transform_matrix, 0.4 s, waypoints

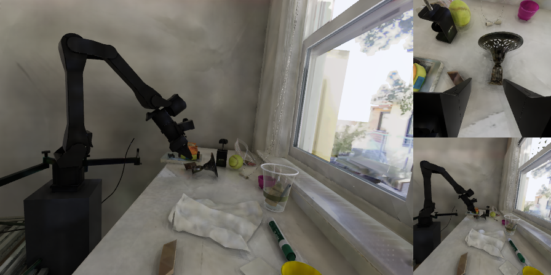R 359 112 73, 64 -6 -77, -11 -99 -1, 47. Camera 217 -619 248, 27 95 -14, 96 -26 8
matrix: 0.760 -0.108 0.641 0.359 -0.092 -0.994 -0.058 0.112 0.644 -0.015 -0.765 0.073; gripper: 0.047

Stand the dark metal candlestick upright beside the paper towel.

matrix: 0.734 -0.143 0.664 0.364 -0.112 -0.990 -0.088 0.090 0.670 -0.010 -0.742 0.074
